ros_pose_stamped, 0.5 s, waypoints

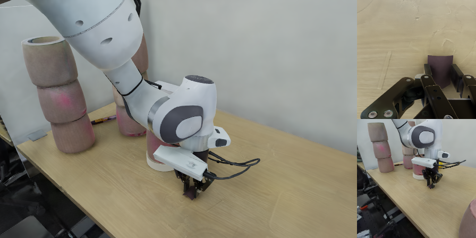R 482 -119 15, -8 -1 -100, -1 100 -1, 32. Camera 76 -368 556, 69 50 -52, 59 -81 0
pose: {position: {x: 0.4819, y: -0.1190, z: 0.0149}, orientation: {x: 0.004, y: -0.999, z: 0.007, w: 0.040}}
gripper: {position: 0.0315}

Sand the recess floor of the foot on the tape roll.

pose: {position: {x: 0.4877, y: -0.1138, z: 0.0159}, orientation: {x: 0.000, y: -1.000, z: 0.001, w: 0.025}}
gripper: {position: 0.0000}
